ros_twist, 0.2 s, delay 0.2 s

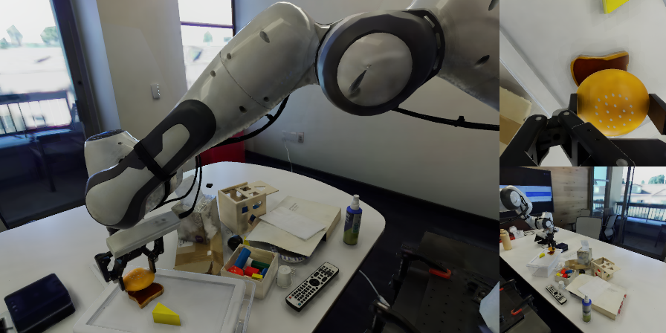R 675 319 161, 0 0 -100, 10 99 0, 69. Camera 149 530 629, 60 -71 -37, -77 -63 -3

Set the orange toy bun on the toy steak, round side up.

twist: {linear: {x: -0.002, y: -0.002, z: -0.023}, angular: {x: 0.00, y: 0.00, z: 0.00}}
gripper: {position: 0.030}
